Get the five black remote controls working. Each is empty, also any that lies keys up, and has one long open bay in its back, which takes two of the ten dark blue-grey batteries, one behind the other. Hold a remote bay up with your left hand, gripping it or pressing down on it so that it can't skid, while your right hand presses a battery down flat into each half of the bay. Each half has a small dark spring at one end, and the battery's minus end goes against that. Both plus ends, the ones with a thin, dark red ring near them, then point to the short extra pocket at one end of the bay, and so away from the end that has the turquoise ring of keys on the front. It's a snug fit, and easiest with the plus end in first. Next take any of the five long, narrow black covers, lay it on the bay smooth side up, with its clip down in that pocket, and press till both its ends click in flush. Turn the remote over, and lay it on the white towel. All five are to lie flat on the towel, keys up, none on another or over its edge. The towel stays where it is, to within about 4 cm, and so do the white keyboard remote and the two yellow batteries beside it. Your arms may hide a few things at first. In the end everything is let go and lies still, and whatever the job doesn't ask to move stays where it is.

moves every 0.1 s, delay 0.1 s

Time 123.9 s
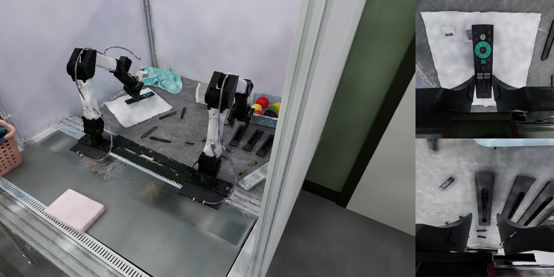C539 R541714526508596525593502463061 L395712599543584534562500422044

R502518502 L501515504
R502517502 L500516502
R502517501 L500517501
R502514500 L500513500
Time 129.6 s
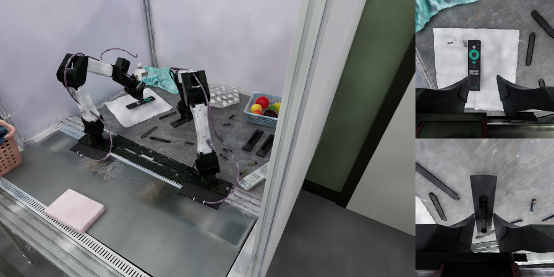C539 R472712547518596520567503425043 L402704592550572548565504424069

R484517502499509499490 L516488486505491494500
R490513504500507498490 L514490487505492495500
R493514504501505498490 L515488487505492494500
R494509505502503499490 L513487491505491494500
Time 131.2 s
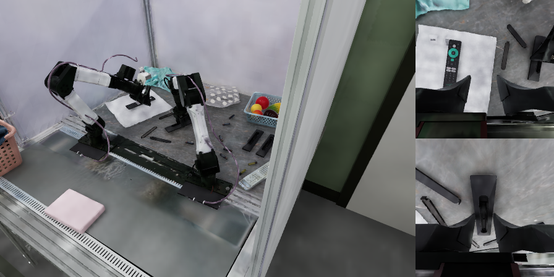C539 R466722548519597517561502421043 L414702576553564556574498432070

R500503498 L501492505504496498500
R500503498 L501492505504496499500
R500502498 L501492505504497499500
L501493504504498499500
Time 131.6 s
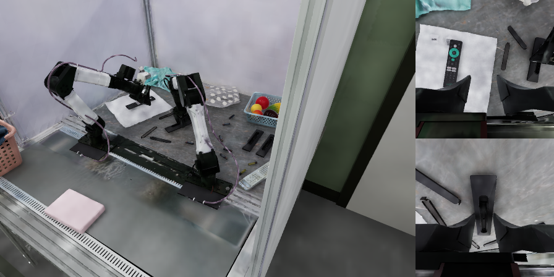C539 R466723548520596517560502420043 L414702577552563557575498434070

L501494503503498499500
L500497502
hold
hold
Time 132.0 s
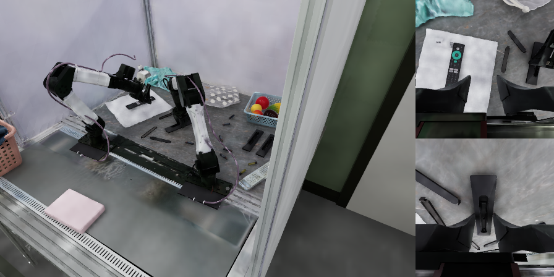C539 R466723548521596517560502420043 L414700578552560560576499435070

hold
hold
hold
R500500501501500500515
R500500501500500500515
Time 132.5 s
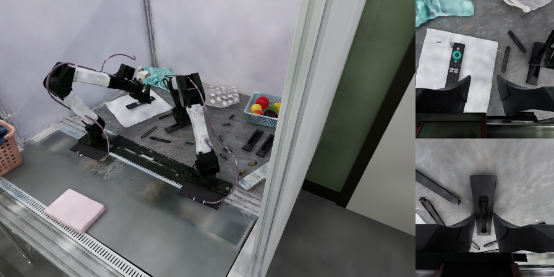C539 R466723548521596517560501420043 L414700578552560560576500435070

R500500501500500500514
hold
hold
hold
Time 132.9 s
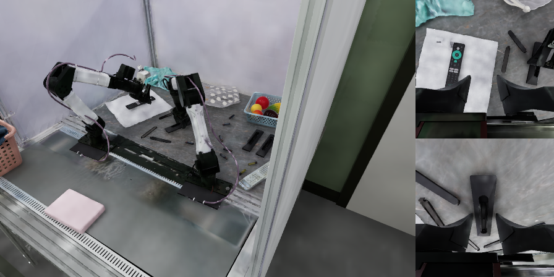C539 R466723548522596518560501420057 L414700577552561560576500435070

hold
R499494502502500502500 L508502488501502498500
R498488503503500502500 L517504476502504497500
R498484503504500503500 L523505467504506495500
R498479504505500503500 L528501466506506493500
R498474505506500503500 L527498470507504492500
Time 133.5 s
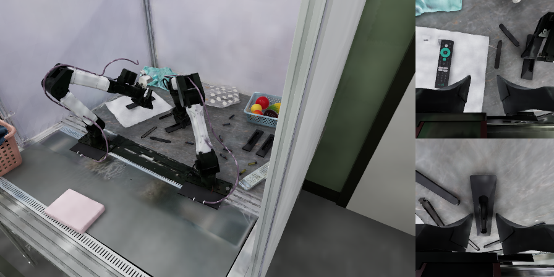C539 R466723548522596518560501420057 L419704569557560556571499430070

R497470505507499504500 L527497473507502491500
R499464504508499504500 L527498474507502491500
R501459502510498504500 L527499474507501490500
R503459500509497504500 L526498475507501490500
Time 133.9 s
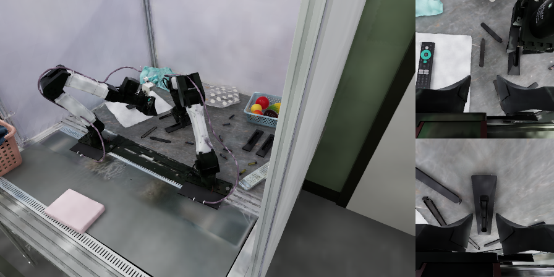C539 R465721549521596519560503420057 L427706557564555554565499424070

R510464491507495502500 L527499474506501490500
R515470486506492501500 L528502474506501491500
R519476481505491500500 L527504475506501492500
R525478478505489499473 L527508475506501491500
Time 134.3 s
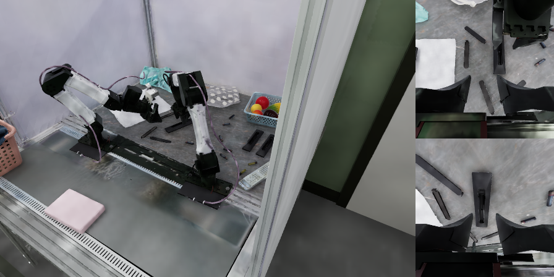C539 R467714545519595524563506423057 L435709546571547552559499419070

R530478477505487499473 L528508477506500490500
R528480479505487498481 L526506482505500490500
R529484478505485498500 L523506493504498491500
R529489477505484498500 L521505504503496491500
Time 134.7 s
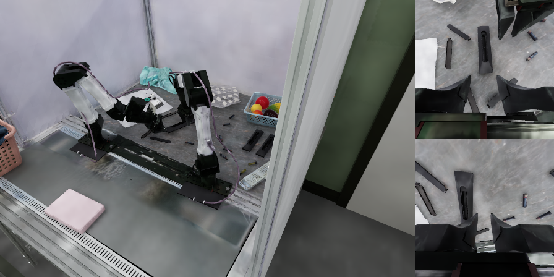C539 R476711536519595525570504429030 L441715537575544549554502416070

R527493478505485498500 L518505509502496492500
R528496478505485498500 L514507508501497494500
R525498481506485498500 L512503507501498494500
R524501481505485498500 L510501506501498494500
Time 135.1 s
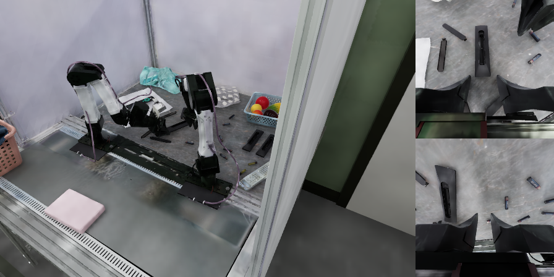C539 R485711527520594527578501438030 L445720537576541551555501417070

R516498489505488499500 L507500506501498496500
R512497494506490500500 L505500506501498497500
R510498496506491500500 L503500505
R511500493505492501500 L502502505
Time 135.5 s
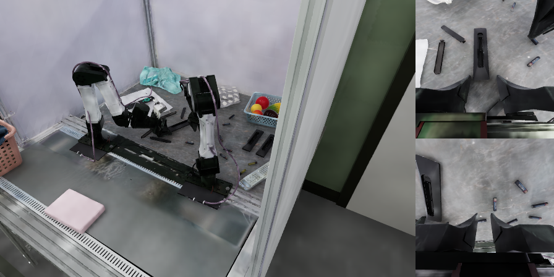C539 R490713522520594528583499445030 L447720538577538551556500417070

R511499494505493501500 L501504505
R508497497505493501500 L500504505
R505497498505493501500 L499503505
R504497498505494502500 L499503504
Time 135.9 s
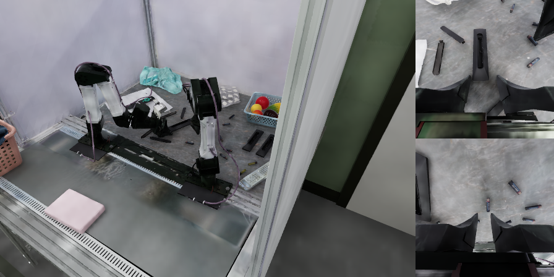C539 R494714518520593529586498449030 L448721538577537551556499417070

R505498498505495502500 L499504504
R506498497504495502500 L499504505
R504497499505495502500 L499504504
R501496501505496502500 L499502504
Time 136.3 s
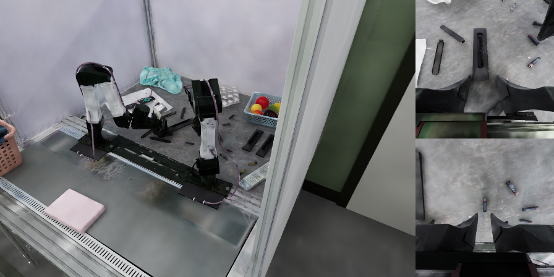C539 R496715516520593530588497452030 L448721538577537551556499417070

R499495503505497502500 L500501503
R499495504505498503500 L499501503
R499495504504498503500 L499501503
R499495503504498503500 L499501503
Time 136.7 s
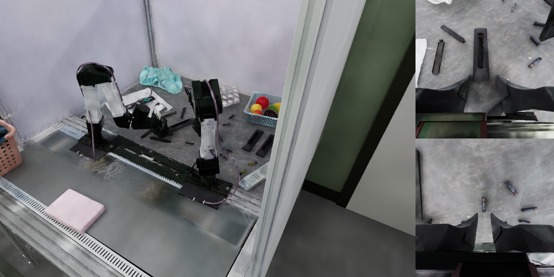C539 R496715516519593531588497453030 L448722538577537552556499417070

R499495503504498502500
R499497502503499501500
hold
hold
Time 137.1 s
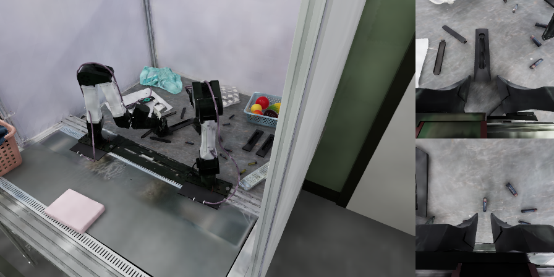C539 R496714516517592535589501455030 L447722539577537553557499418070

hold
hold
hold
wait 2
R501509499 L500501499500501501460
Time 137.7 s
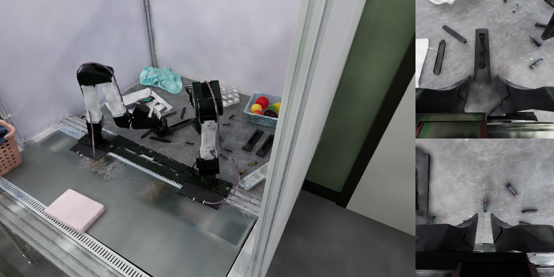C539 R496714517517592535589501455030 L447722539577537553557499418070

R502515498 L500501499500501501460
R502519499499501500500 L500501499500501501460
R502517501 L500501499500500500460
R501515503 L500501499500500500460
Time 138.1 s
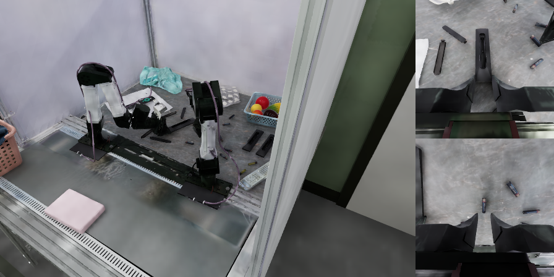C539 R496717515517592534589501455030 L447721539577536553557499418044

R501513503 L500501499500500500460
R501512503
R501510503
R501510502
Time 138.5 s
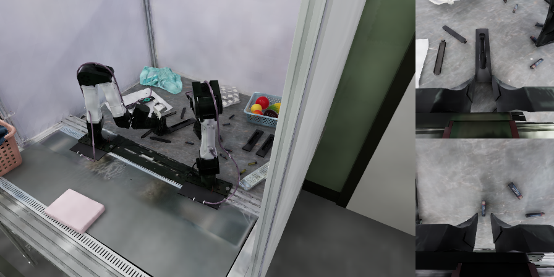C539 R497720516517592535589501454030 L447721539577536553557499418044

R500511502
R500510501
R500508501
R500505501
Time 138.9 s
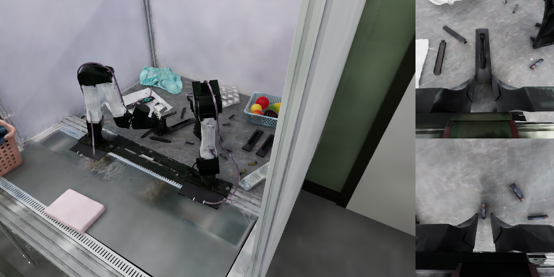C539 R497723516517592535589501454030 L448721539577536553557499418044

R500504501
R500504501
R500504501
R500504501
R500504501
R500504501
R500504501
R500504501
R500504501
R500504501
R500504501
R500504501499501500469
R500504501499501500469
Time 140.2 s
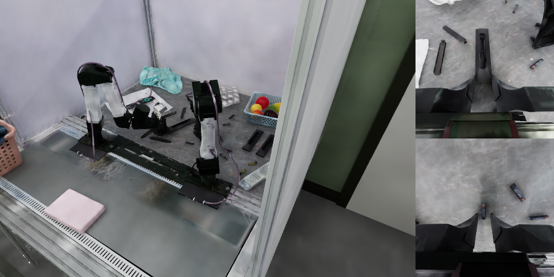C539 R497723516517592535589501454025 L448721539577536553557499418044

R500504501499501500479
R499504501499501501491
R499504501499501501491
R499504501499501501491
R498488506506501502491
R496473512512501502491
R484464524509505505491
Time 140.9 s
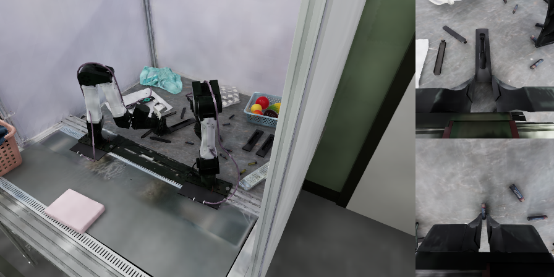C539 R497723516517592536589501455009 L448721539577536553557499418044

R473456534506510508491
R466459540500513510491
R461467536495513511491
R465479522489513510491
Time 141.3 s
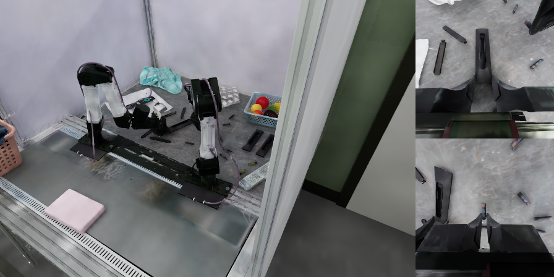C539 R490712529514590542585511449009 L448721539577536553557499418044

R466486516487514510491
R465486517487514510491
R465486517488514509491
R463488518488514509491
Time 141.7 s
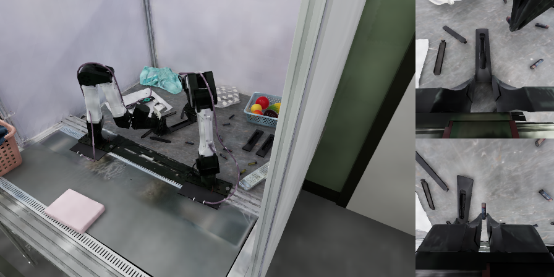C539 R482709537510594533578513439009 L448721539577536553557499418044

R464491516488513509491
R466492514488512509491
R475493505490510507491
R480498500490508505491
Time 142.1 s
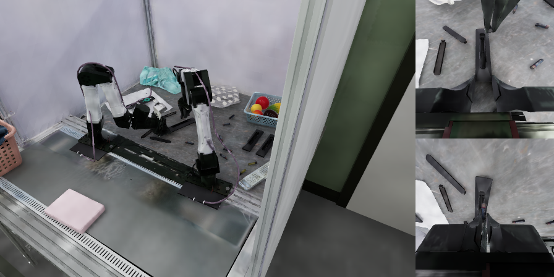C539 R471709548505597524569514429009 L448721539577536553557499418044

R484501496490507503491
R484502498490506502491
R486502497492504502491
R490502493493503501491
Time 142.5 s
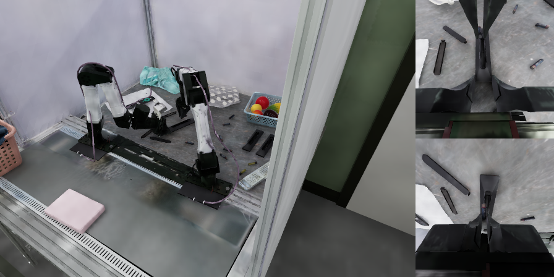C539 R467712551503599517564511424009 L448721539577536553557499418044

R494499491494502500491
R495498492495501500491
R495499493496500499491
R495501493496500499491
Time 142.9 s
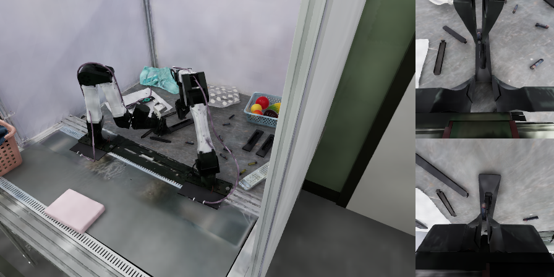C539 R466714551503599513562508422009 L448721539577536553557499418044

R495501493496500499491
R495498494496500499491
R495496494497500499491
R495493495
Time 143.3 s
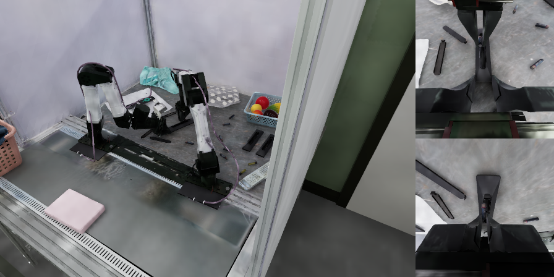C539 R466717550503599510562506422009 L448721539577536553557499418044

R495492495
R495491495
R495492495
R496492496
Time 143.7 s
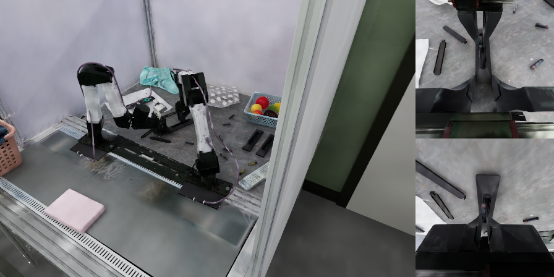C539 R466717550503599510562506422009 L448721539577536553557499418044

R498495496
R501497497
R502499499
hold
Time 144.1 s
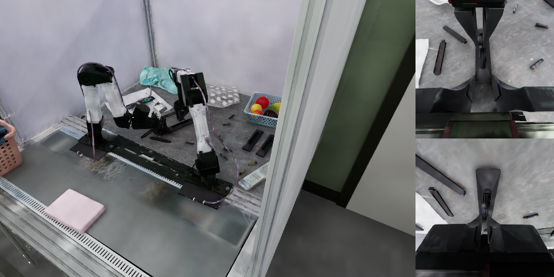C539 R464715549504600508562504422009 L448721539577536553557499418044

hold
R501499502
R501499502
R501499502
R501499502
R501499502
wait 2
R501500500
R503501499
R503502498
R503502497
R502502497
R502502496
R502502496
R502502496
R502501497
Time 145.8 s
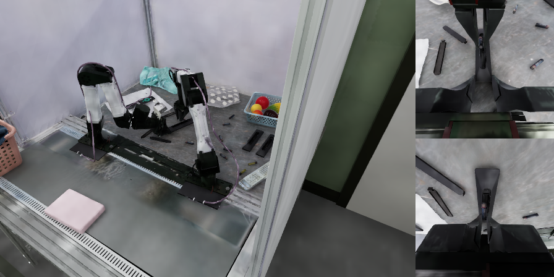C539 R465716548504600508562504422009 L448721539577536553557499418044

R502498498
R501496500
R501496500
R501495501
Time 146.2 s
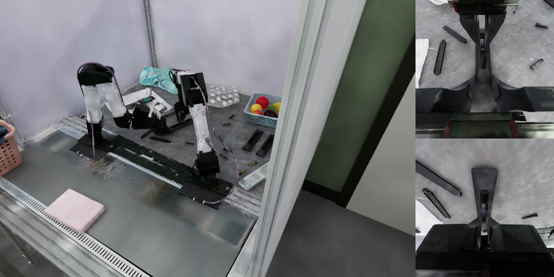C539 R465717548504600507562503422009 L448721539577536553557499418044

R501495501
R501496501
R501498501
hold
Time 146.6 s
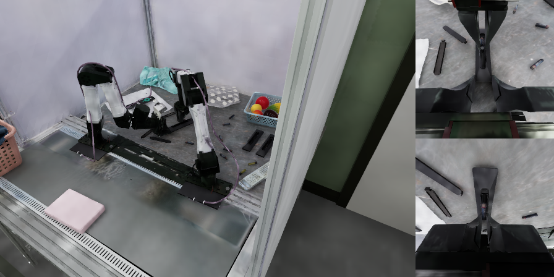C539 R465716548504600508562504422009 L448721539577536553557499418044

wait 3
R500503499499499500491
R500506498498499500491
R500508498
R500511498497500499491
R501514497496500499491
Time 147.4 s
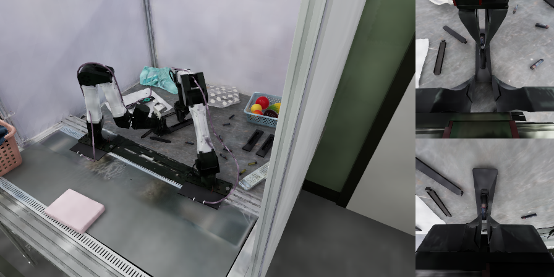C539 R465716548504600508563504422009 L448721539577536553557499418044

R501516497496500499491
R501515497496500499491
R501515497496500499491
R501515497496500499491
R501515497496500499491
R501515497496500499491
R500515497496500499491
R500513497496500499491
R500508498
hold
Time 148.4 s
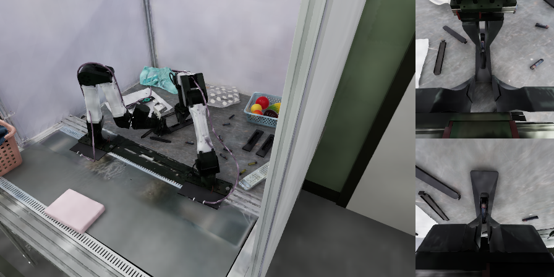C539 R465719548505600505563501422009 L448721539577536553557499418044

hold
R500498500
R500498500
R499498500
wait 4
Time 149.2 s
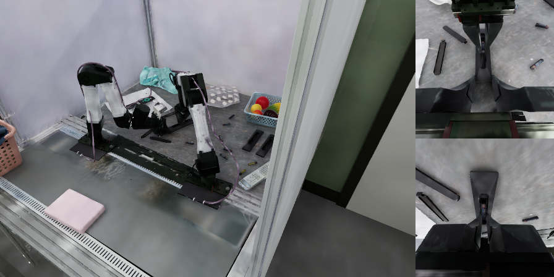C539 R465720547505600505563501422009 L448721539577536553557499418044

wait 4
R502500502501501501491
R505500504
R507500506502502501491
R509500507502503501491
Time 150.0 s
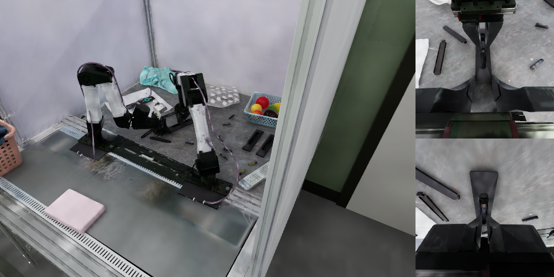C539 R465719548505600505563501422009 L448722539577536553557499418044

R508500507502502501491
R508500507502502501491
R508500507502502500491
R507500506
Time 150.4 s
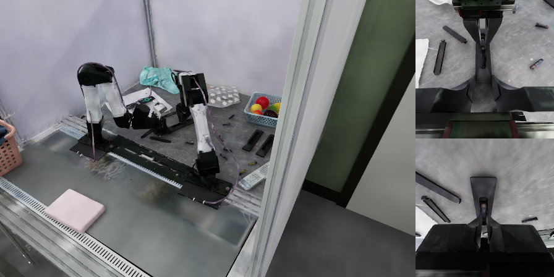C539 R467719549504600505561502421009 L448721539577536553557499418044

R506500506
R505500505
R504500504
R504500504
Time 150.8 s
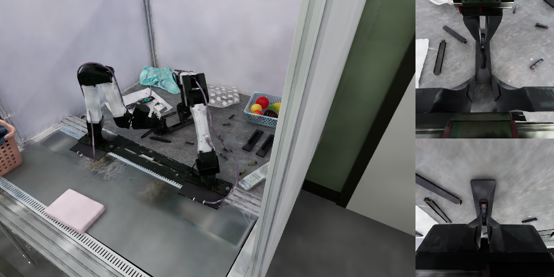C539 R468719549504600506561502420009 L448721539577536553557499418044

R504500504
R504501503
R503500503
R503500503
R503500503
R503500502
R503500502
R503500501
R503500501
R503500501
R503500501
R503500501
R503500501
R503501501
R503500501
R502500501
R502500501
R502501501
R502500501501501500514
R502500501501501500511
R502501501501501500510
R494500497
R483500492498497503500
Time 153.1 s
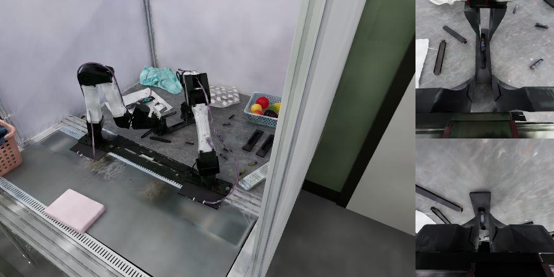C539 R474719552507599508557502418020 L448722539577536553557499418044

R480500491498496504500
R482487493501497504500
R487473498505498505500
R493474500505500504500
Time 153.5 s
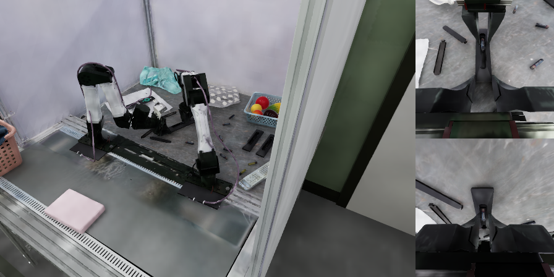C539 R470720551506600508560502420020 L448722539577536553557499418044

R496474502505500504500
R498479502504500503500
R498485501503500503500
R498487501502500502480
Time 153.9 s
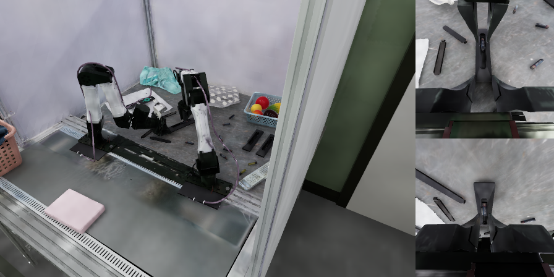C539 R469716551505599510560505420020 L448722539577536553557499418044

R499487501502500502480
R499488501502501502488
R500489501
R500492501
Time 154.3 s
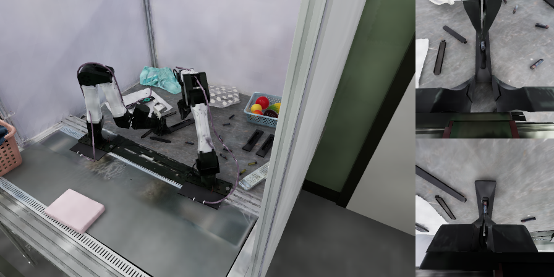C539 R469714551503599512560507420000 L448722539577536553557499418044

R501497501
R501505500499500499500
R501509499498500499500
R501511499497500499500
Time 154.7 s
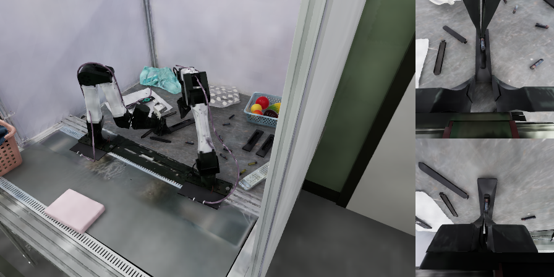C539 R469712551502599513560509420000 L448722539577536553557499418044

R502514499496500499500
R502516499496500498500
R501518499495500498500
R501518499496500498500
R502518500496500498500
R501517500496500498500
R501517500496500498500
R501517500496500498500
R501517501496500498500
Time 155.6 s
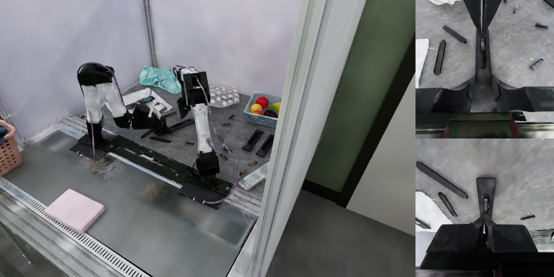C539 R469713551502599512560508420000 L448722539577536553557499418044

R501515501497500499500
R501510500
R501502500
R501498501
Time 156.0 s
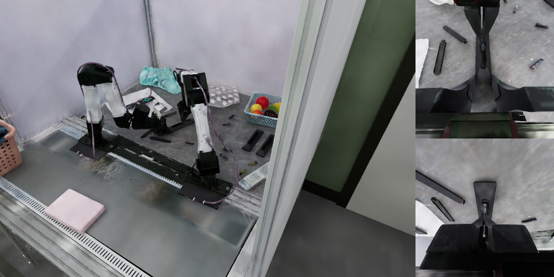C539 R469717551503600508560505420000 L448722539577536553557499418044

R501498501
R501498500
R501498500
R501498500
R501498499
R501498499
R501498499
hold
R501503498499499499500
R501509497497499499500
R501512496496500499500
R502515496496500498500
R501518496495500498500
R502521496495500498500
R502523495494500498500
R502524495494500498500
R502522495494500499500
